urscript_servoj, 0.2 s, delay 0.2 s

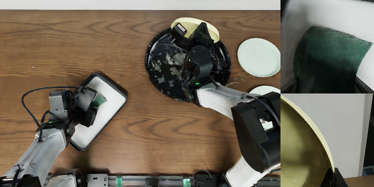R joints 21 109 52 59 40 -79, 501 -166 221, 95 -32 2, -8 -16 98, 3. L joints 6 75 23 -6 17 27, 274 232 37, 52 -22 -82, -42 -91 -2, 54. Camera 64 36 789, 33 1 -94, 1 -100 -1
servoj([0.3716, 1.8986, 0.9151, 1.0247, 0.6950, -1.3864]) # right
rq_move(246) # right
servoj([0.1056, 1.3092, 0.3945, -0.1125, 0.2923, 0.4795]) # left
rq_move(107) # left

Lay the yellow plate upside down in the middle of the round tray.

servoj([0.3595, 2.0704, 0.8452, 1.3490, 0.6244, -1.6148]) # right
rq_move(255) # right
servoj([0.1042, 1.3214, 0.3787, -0.1119, 0.3089, 0.4786]) # left
rq_move(137) # left
